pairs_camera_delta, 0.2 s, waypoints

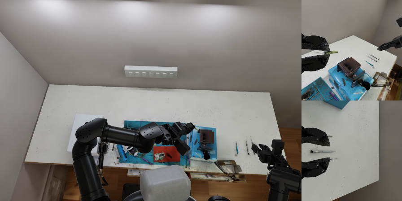R 656 275 1217, 6 -26 96, 100 4 -5, 31. L 236 153 1105, 74 -3 68, -42 76 49, 8. Camera 1353, -1 -45 -90

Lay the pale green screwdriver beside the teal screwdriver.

R: position x=+0 y=+0 z=+0 grip=+1 | L: position x=+39 y=+10 z=-19 rotation rx=+5.9 ry=+1.0 rz=+3.9 grip=-8
